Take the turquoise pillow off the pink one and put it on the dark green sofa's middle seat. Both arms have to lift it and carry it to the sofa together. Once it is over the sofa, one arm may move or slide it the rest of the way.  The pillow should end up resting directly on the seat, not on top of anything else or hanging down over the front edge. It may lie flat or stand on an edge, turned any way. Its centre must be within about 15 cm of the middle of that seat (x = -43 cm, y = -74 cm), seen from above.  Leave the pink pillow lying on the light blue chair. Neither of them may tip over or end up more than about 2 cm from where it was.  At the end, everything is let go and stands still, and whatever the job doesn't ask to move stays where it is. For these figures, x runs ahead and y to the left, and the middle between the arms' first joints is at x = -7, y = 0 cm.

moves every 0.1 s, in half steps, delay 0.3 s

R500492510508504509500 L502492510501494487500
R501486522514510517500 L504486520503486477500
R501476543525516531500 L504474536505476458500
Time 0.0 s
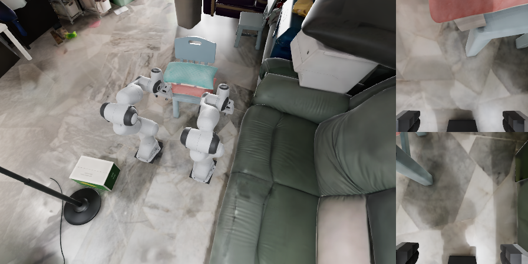C559 R542825488500600499594500465078e503740380 L424829530499600496594500465079e385740424

R499468560532520542500 L500466547505470446500
R497464580538522551500 L494458557506468435500
R496462595538522553500 L489454562508466431500
R495466608538524555500 L488452566509464428500
R494472616538524555500 L488450566509464428500
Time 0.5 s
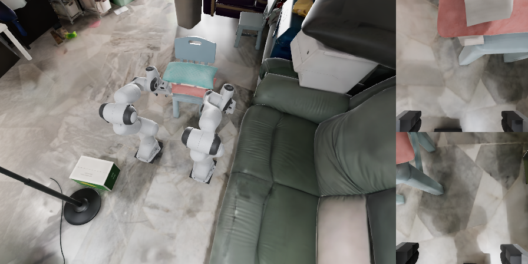C559 R543821493487598513589518458078e505740380 L424826535518598499596483477078e383740425

R493476620536524554500 L486452567507464429500
R494480622536524554500 L483454565507464429500
R493484620536524552500 L483460563507464429500
R492488616538524551500 L482464561507462429500
R491496608535526550500 L485472554508464431500
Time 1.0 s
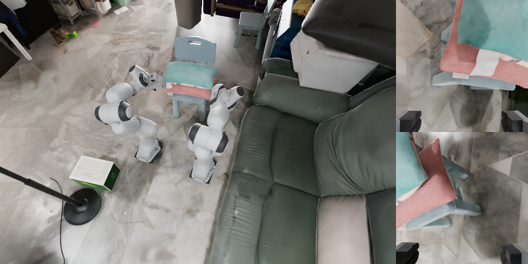C559 R541812511459580543568558456078e515738384 L419817547558581514582442497078e376741427

R491502600535526550500 L485476546508464433500
R491508584532524542500 L491482535507468439500
R494514569528522537500 L495486524507470445500
R497516552523518530500 L500492510504476454500
R495516542520514526500 L504498501506478460500
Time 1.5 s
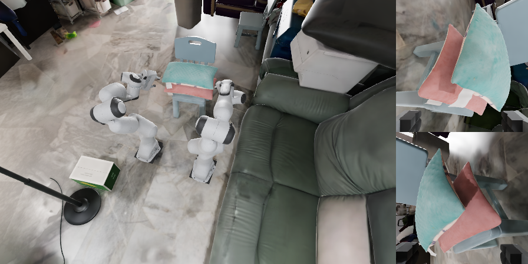C559 R537808529445548568535587467078e524736395 L415811558581548534548413509078e367743431

R498512529514508517500 L507500494504486472500
R500508520508504509500 L506500490502492483500e476516491
R501506516 L506498490502496491500e486510491
R501504514 L505498495501498494500
R499504515 L505500495
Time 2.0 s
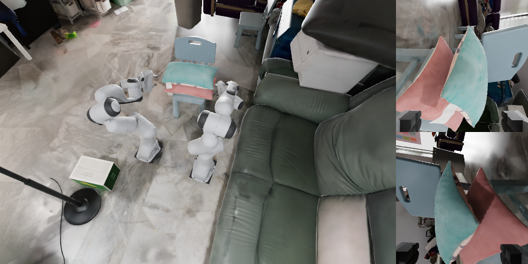C559 R536810536445529579516596476078e526735402 L414810561585526547523403512078e359746433

R499506513 L505500495
R501508512 L505500495
R500508510 L505500495
R501506506 L503500495
R501502504
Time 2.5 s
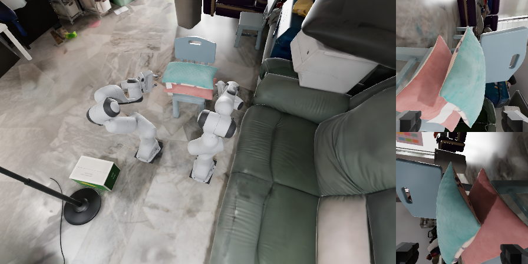C559 R536810537445527579515596478078e526735403 L414810561585524547521403512078e358747432

hold
hold
R499498496
R499498496
R499498496
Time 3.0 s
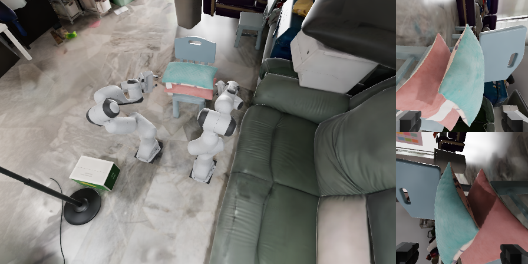C559 R536811538445527579515596478078e526735406 L415810560585523547519403512078e358747432

R499498496
R499498496
R499498496
R499498496
R499498496
R499498496
R499498496
R499498496
R499498496
R499498496
R487520515505500505500 L514520515503500495500
R477540534510500508500 L527540531506500490500
R463554557514500509500 L547550545509500486500
R457568575514500509500 L561556556509502486500
R457564585510498506500 L564542562506504490500
R462554588505498503500 L563528562505504495500
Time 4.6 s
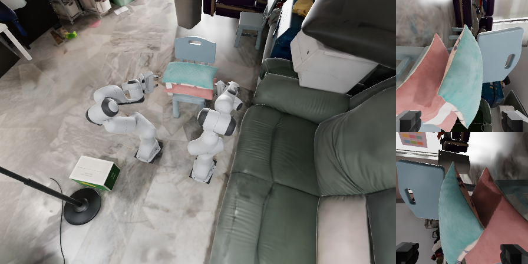C559 R534811539445521581511598482078e526735408 L416812561585517549515401509078e356747436

R471538582 L549514557
R474524571 L541506548
R482516551 L524502536
R489512535 L509502525
R495512524 L500500518
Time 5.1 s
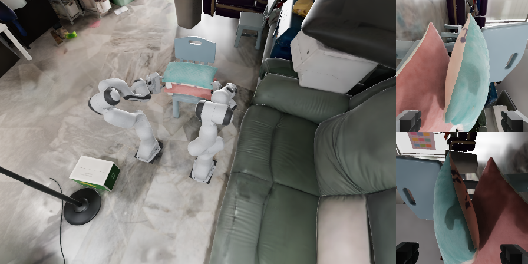C559 R527818550445512582505599489078e523735423 L428818568587509549507400506078e356745453

R498514519 L495500513
R498514517 L497498513
R498514517 L498498511
R498514517 L498500511
R497512515 L500502508
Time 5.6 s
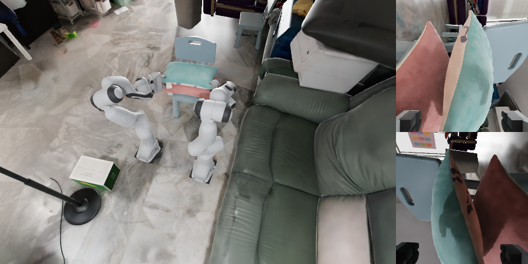C559 R525818553444512582506599490078e522735427 L430819571587510549508400505078e359743457

R498510509 L499504504
R499504504 L498504502
hold
R501494496
R501494496 L497496497
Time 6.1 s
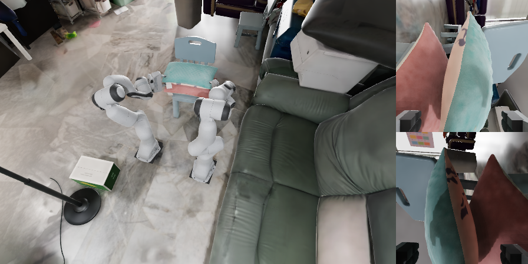C559 R525820555444514582507599488078e521736430 L430819572587509548508400505078e362742459

R501494496 L499496496
R501494496 L501496496
R501494496 L503496495
R501494496 L503496495
R501494496 L503496495
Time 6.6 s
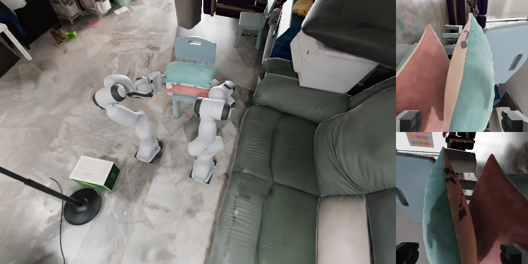C559 R525820556444514582507599488078e520736430 L430819572587510549509400505078e363741459

R501494496 L501496496
R501494496 L499498496
R501496496
R501496496
R501496496
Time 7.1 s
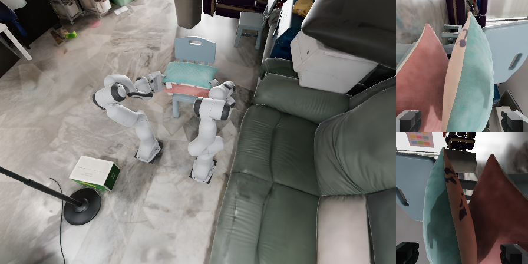C559 R525820556444514582507599488078e520736430 L430819572587510548509400504078e363741459

R499498494
R499500494
R499502494
R499504496
R499504496
hold
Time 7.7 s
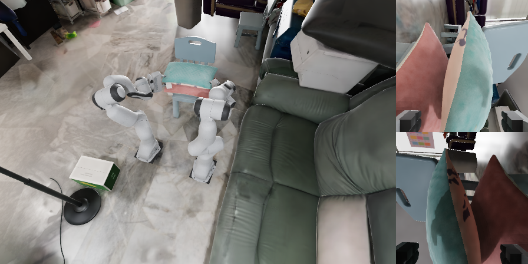C559 R525819556444513582506599489078e521736430 L430819572587509548508400504078e363741458

hold
hold
hold
R500498500502500498460 L500500502500500500460
R500500500502500498460 L500500502500500500460
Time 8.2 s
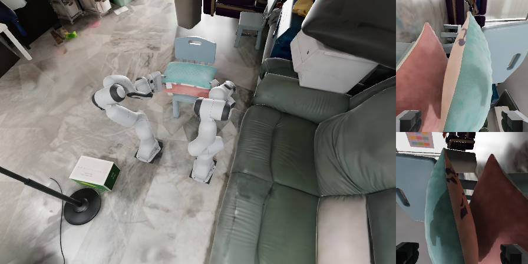C559 R525820555444513582506599488078e521736430 L430818572587509549508400504078e362741458

R500500500502500498460 L500500502500500500460
R500500500500500498460 L502500502500500500460
R500502500500500498467 L500500502500500500467
R500502500500500498468 L500500502500500500468
R500502500500500498468 L500500502500500500468
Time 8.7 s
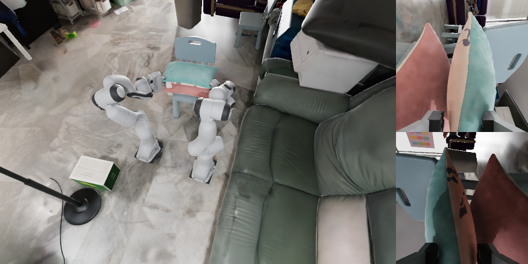C559 R525819555444513582506599489034e521736429 L430819572587509549508400505033e362741458

R500482492 L499478494
R499460484 L497456486
R496426472 L496422474
R493398459 L494396460
R491374451500496500469 L493374450503502497469
R493360446500496500470 L494362444505502497470
R497360447500496500470 L498362445505502497470
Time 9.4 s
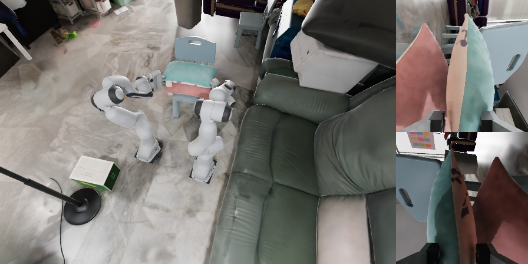C559 R525815554445513583507599489031e522735425 L431814571586511549509401506031e360742454

R502364451 L503364448
R501408465 L504406460
R499450478 L500448473
R496486489 L499484484
R495502497494496501490 L498502490
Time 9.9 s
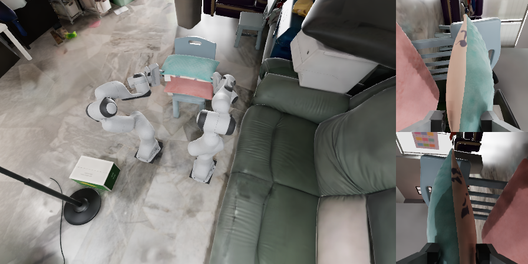C559 R526791547445513583508599490031e525735405 L431790564586509550508400504031e353748437

R496504501494496501490 L498504492
R496500501 L499500494
R497498503 L499498494
R497496503 L501496496
R499496504 L501496496
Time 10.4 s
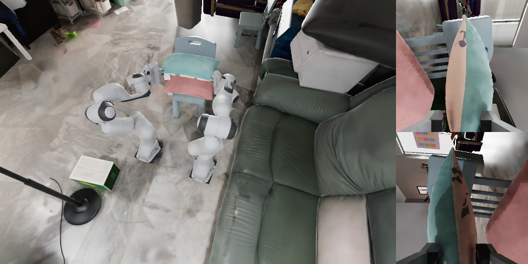C559 R526788544445513582507599489031e526735399 L431787562586509550507400504030e352750433

R501496504 L503496495
R501496504 L503498495
R501498504 L503500495
R501498504 L503500497
R501500504 L503502497
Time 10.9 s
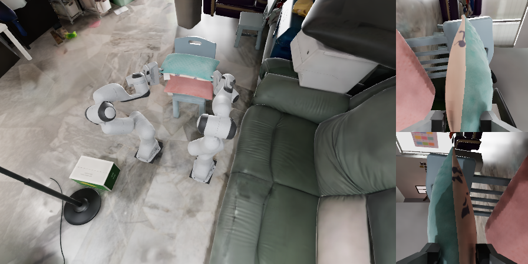C559 R525788544444514582507599488031e526735399 L430786562586509550508400505030e352750432

R501500504 L503502497
L504502499
L504502499
hold
R499500504
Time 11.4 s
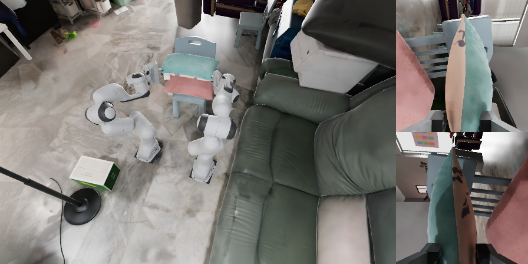C559 R526787544444513582507599489031e526735399 L430786562587509549508400504029e352750432

R499500504
R499502504
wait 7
R496500499
R506492482500502500490 L513492493500502500490
R516486468500504500490 L525486484500506500490
R531474442500508500490 L541476471500508500490
R540466420500510500490 L555468460498510500490
R551454385500514500490 L569458442498514498490
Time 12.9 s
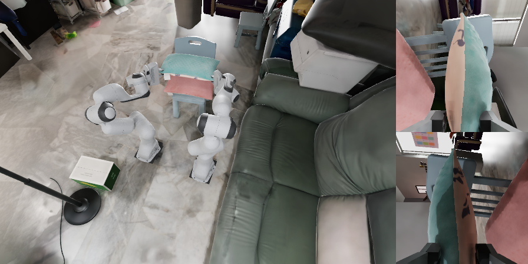C559 R526787545444514582507599488030e526735399 L431786561587509549508400504029e352750432

R557446357502516500490 L579450430498514498490
R558440334502518502490 L587446420498516498490
R557438320502520502490 L590444413497516497490
R554440314502522502490 L592446413497516497490
R552444313504522501490 L590450413497516497490
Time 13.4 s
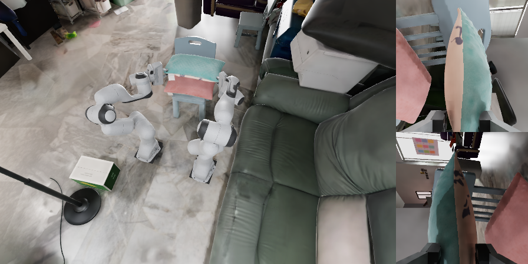C559 R537782534450514585506599487030e525738387 L442780554591510541510401503028e353751430

R548448314504524501490 L590454415497516497490
R544452315504524501490 L591456417497516497490
R542456317504524501490 L593458419497516497490
R541458319504524501490 L593460421497516497490
R539462322504524501490 L598460424495516497490
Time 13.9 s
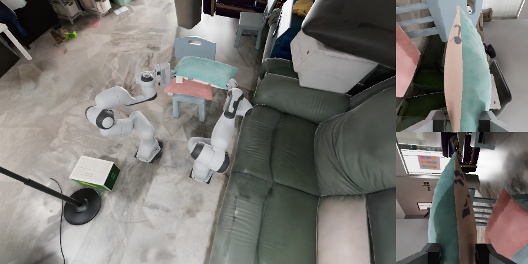C559 R552772506461515591505599486030e514752360 L460771537596510528510401501028e351753428

R540464324507526503490 L603460427495516497490e521474530
R538468326507526503490 L608462432496518499490e533464538
R541472330507528503490e371602499 L615464436496518499490
R541476331507530503490e384588513 L627468442494520499490
R546474333506532501490 L635470444494522499490
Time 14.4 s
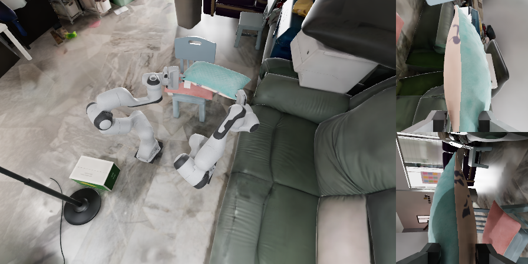C559 R564764475475516595504599484030e489770348 L478764520599509512510400499027e351752431

R546474335504532501490 L644474444494524499490
R547476337504532501490 L650476445493524497490
R549478336504532499490 L658478445495526497490
R549480338506532499490 L666482444495526497490
R548484342506532499490 L672484444495526497490
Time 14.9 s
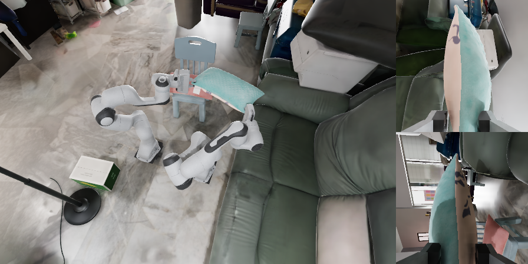C559 R575761444493515599500599485030e470780352 L498760503599511495511401497027e358746437

R548488344506534499490 L678488445495526497490
R546492351504532499490 L680492445495528497490
R545496357502532500490 L685496446495528497490
R547498365502532500490 L687502445495526497490
R548502371500532500490 L688504443495526497490
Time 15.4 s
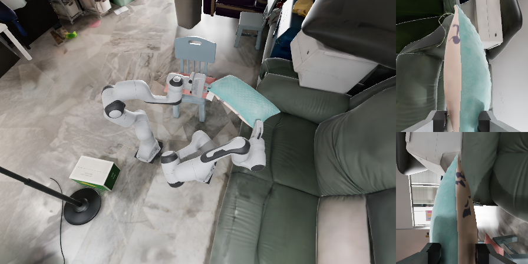C559 R586759417513514598498599486030e464782356 L520758489597511477510401496027e372738446

R547506375500532500490 L689508439495526497490
R548508379500532500490 L691508436495526497490
R544512382500532500490 L688510431497528497490
R543514384502532500490 L687512427497528497490
R536518384502532498490 L681514418500528498490
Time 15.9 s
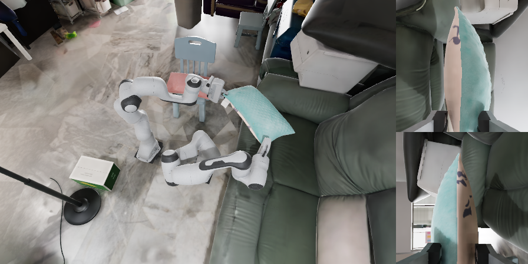C559 R596759387535513593494599488029e463781358 L551759474588511455510401495027e399734454

R532520381502532500490 L675516411500528498490
R518522373500530500490 L659518394498528500490
R508522365500530500490 L644520381498528500490
R488520357500528500490 L616520366498526500490
R472520353500524502490 L592518355498522502490
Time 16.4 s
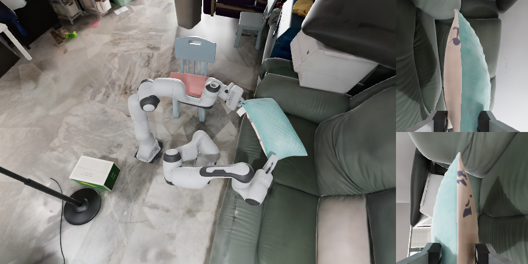C559 R603762365552513584492599489029e464779358 L575762459579510440508400494026e424738459

R457518350499522506490 L566516349497520507490
R448516352500520508490 L549514346498518511490e565544480
R442516355501518512490 L537512347499516515490e556540476
R441514359499516516490 L531512348499514516490
R438514362500514520490 L525516349498514519490
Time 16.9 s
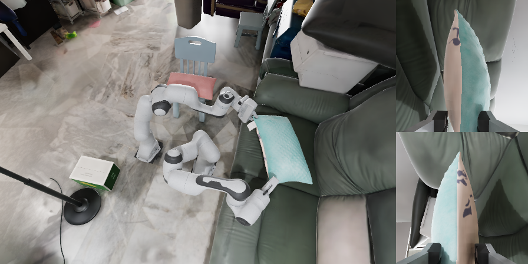C559 R600767333568514572489599491029e464779358 L592767430565511425508401493026e443748457

R439514362501514522490 L522518348498512521490
R439516362501514524490 L520520344501512522490
R441518361503512524490 L519520342501510522490
R444520363503512524490 L517524343503510524490
R444524363505512525490 L515526341503510524490
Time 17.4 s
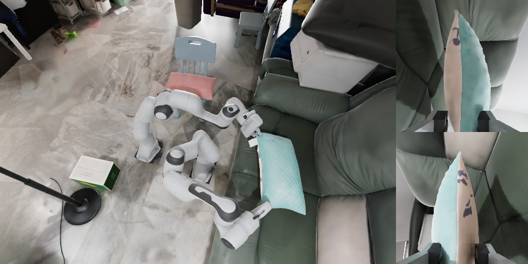C559 R588770306575520563479598494029e465778358 L592769404554517417516402490026e448752452

R448526374505510523490 L515528351503508522490
R454526383505508522490 L513530362502506520490
R465528403506506517490 L515532380501504516490
R472528416505504515490 L516532396503504514490
R480530435507502513490 L516530415503502512490
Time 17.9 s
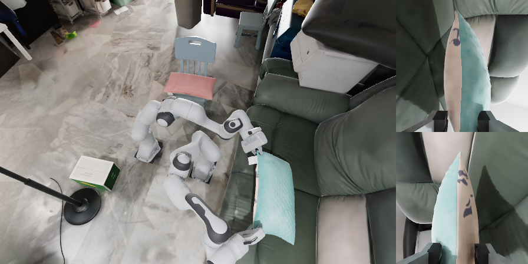C559 R572775276578532554462593499029e474777351 L590774373539528412532406485026e455759442

R484532446506502511490 L517530427502502510490
R489534457508500507490 L516530439501500506490
R492538465507500505490 L515528448501500504490
R496542474509498502490 L515528458
R500544482508498500490 L515526464
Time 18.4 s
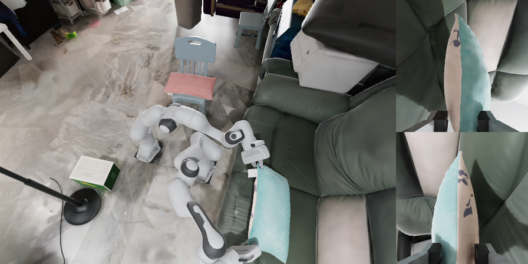C559 R565779261577540550453588502029e484780344 L589779356533533411540410482026e459766435

R506538489510496498490 L515518474
R507538494508496498490 L516518480
R507534496508496498490 L517518482
R508532498508496498490 L517518484
R508532498508496498490 L517518484
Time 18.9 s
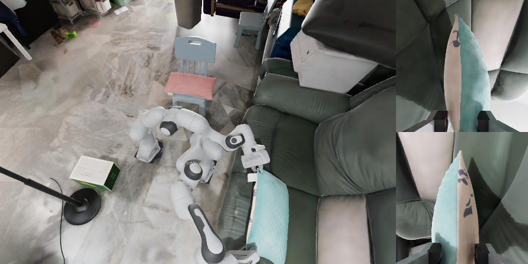C559 R563781257577541549451587503029e488781341 L588782351531533411541411481026e461769433

R508532498508496498490 L517518484
R508530500506498501490 L517518484
R508528500506498501490 L517518486
R508528500506498501490 L517518486
R508528500506498501490 L517518486
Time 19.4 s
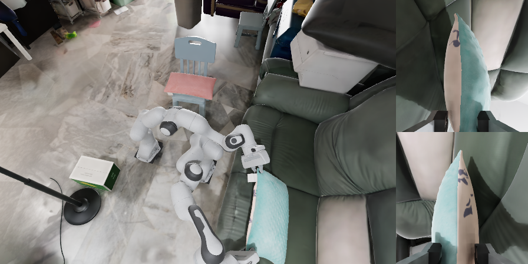C559 R563782256577541549452588503029e488782341 L588782351531533411541411481026e461769432

R508528500506498501540 L517518486500498500540
R508528500506498501540 L517518486500498500540
R508528500506498501540 L517518486500498500540
R509522494506502499527 L521516493500496500529
R505514493503502497508 L526508505500494500512
R503506495502502498506 L523500511502494498509
R503500495 L517496511502494498500
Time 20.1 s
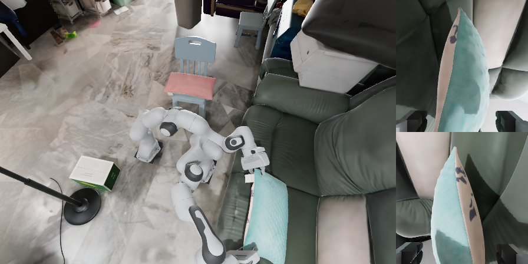C559 R563783257575541551451587503070e489783340 L587783348529534410541411480066e461769432

R503494497 L508494507
R503492497 L500492502
R488492501 L491494514
R470494504 L484496528
R445492510 L472494551
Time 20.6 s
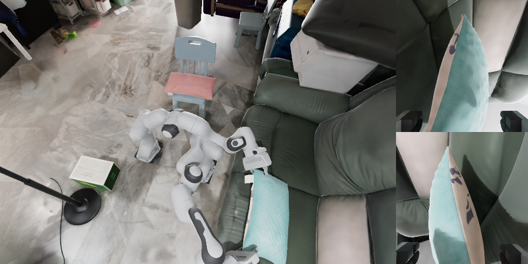C559 R564786257576539552452587505077e489785339 L591785349531533411541411481076e463773430

R423492513 L460492572
R406482520 L449480587
R401474525 L440468591
R411454525 L434448582496506501500
R423436525 L431436570496508501500
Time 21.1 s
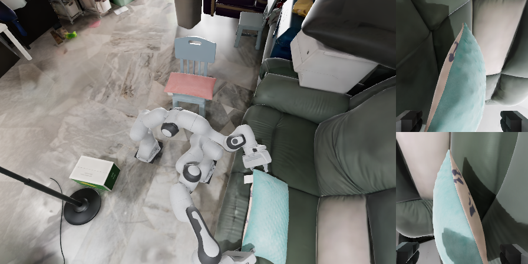C559 R559784256577539551452588506077e486785340 L591784354534535412541411481076e461770433

R441416521 L438422552496508501500
R454402516 L443416539496508501500
R472422512 L454442522496506501500
R487444507 L462474512497506503500
R497468507 L469500507499506504500
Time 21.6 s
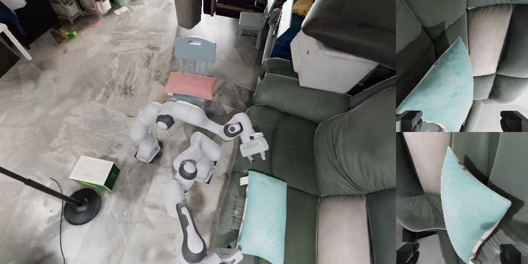C559 R545777259577538551453588506077e482784343 L587774367535535413541411480076e455760439

R497482507 L473514506499506504500
R493488508 L475514505499506504500
R490488508 L475510507499506504500
R491488506 L477508507499504504500
R495486505 L481506506
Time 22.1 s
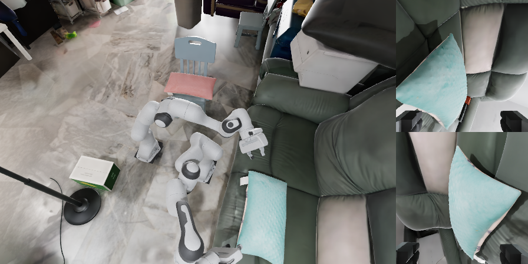C559 R543769260577539551452588505077e486782342 L584765369534534412540410481076e452756441

R501490504 L486506503
R502494502 L492506500
L498506498
L503504497
R500504500 L505502497
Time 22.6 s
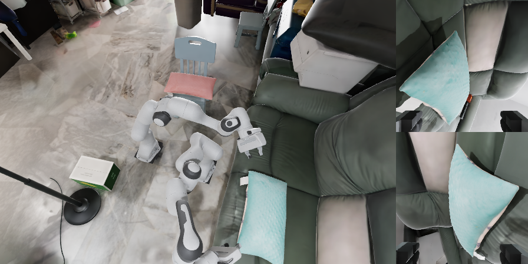C559 R541768260576539551451587506077e487781342 L582766370532535412542411480076e450754442

R498504500 L506500499
L506498499
L506498499
L506500499
L505500497
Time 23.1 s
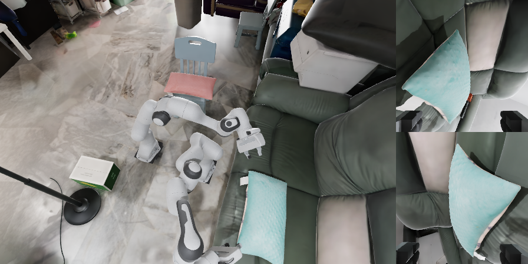C559 R542767260576540551451587505077e487781342 L581767370532535412542411480076e449754442

L505500497
L505500497
L506500499
L506500499
L506500499
L506500499
L504498499
hold
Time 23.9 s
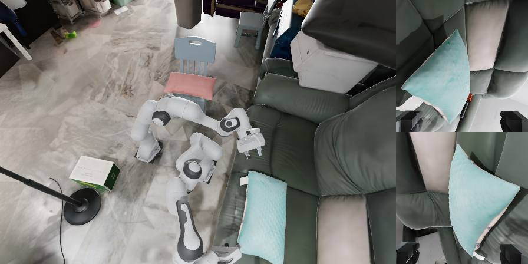C559 R542767260576540551451587505077e487781342 L581767370532534412541411480076e449754442

hold
hold
hold
hold
hold
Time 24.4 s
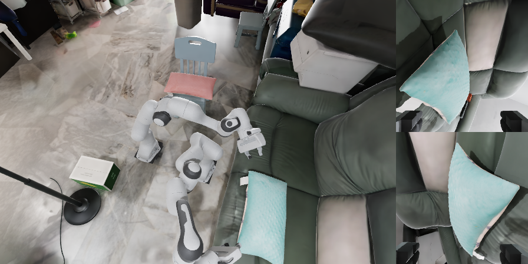C559 R542768261576539552451587505077e487781342 L581766369532534411541411481076e450754442

hold
hold
hold
hold
hold
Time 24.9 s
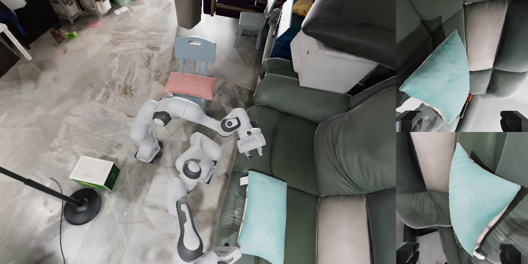C559 R542768261576539552452587505077e487781342 L581766369532534411541411481076e450754442

hold
hold
hold
hold
hold
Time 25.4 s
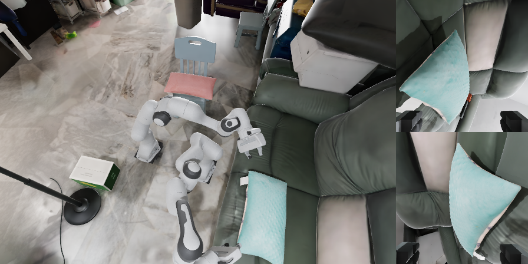C559 R542768260576539551452588505077e487781342 L581766369532534411541411481076e450754442

hold
hold
hold
hold
hold
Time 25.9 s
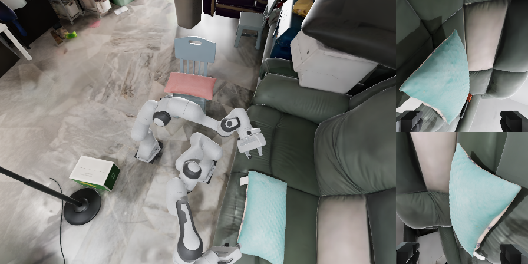C559 R542768260576539551452588505077e487781342 L581766369532534411541411481076e450754442

done
